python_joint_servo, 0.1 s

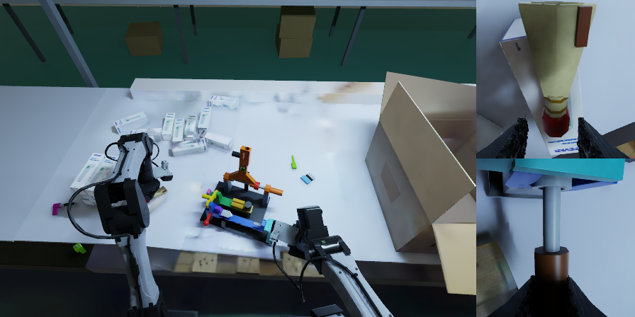R joints 13 62 35 -35 0 -64, 252 -174 88, 46 10 -88, 87 -27 42, 20. L joints 13 132 118 -84 -11 57, 394 356 80, -19 14 -97, -71 -70 4, 37. Camera -53 -8 872, 62 3 -78, 4 -100 -1
right.servo_j([0.220, 1.084, 0.620, -0.609, -0.002, -1.112])
right.gripper.move(0.020)
left.servo_j([0.224, 2.310, 2.062, -1.474, -0.184, 1.003])
left.gripper.move(0.037)

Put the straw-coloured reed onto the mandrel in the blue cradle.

right.gripper.move(0.000)
left.servo_j([0.231, 2.310, 2.003, -1.438, -0.191, 1.000])
